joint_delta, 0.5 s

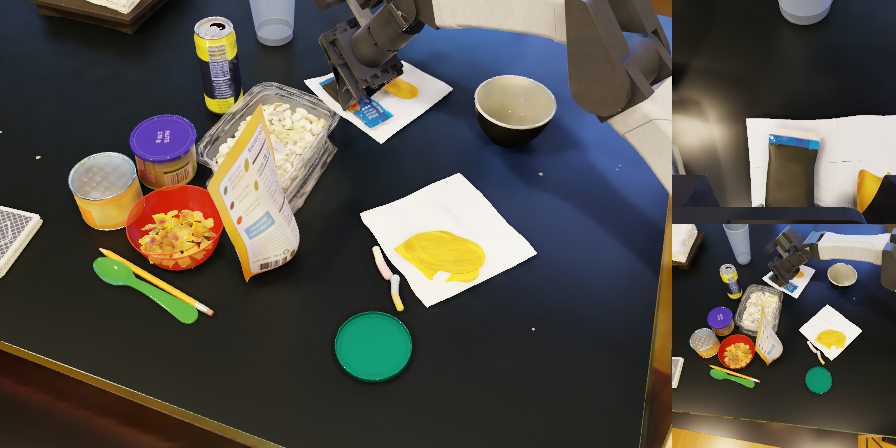R joints -27 147 128 -35 -1 5, 538 -268 16, 53 -26 -81, -52 -85 -6, 39. Camera 316 539 712, 19 -62 -76, -95 -30 0

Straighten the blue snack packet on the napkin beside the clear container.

R499482500500501500490
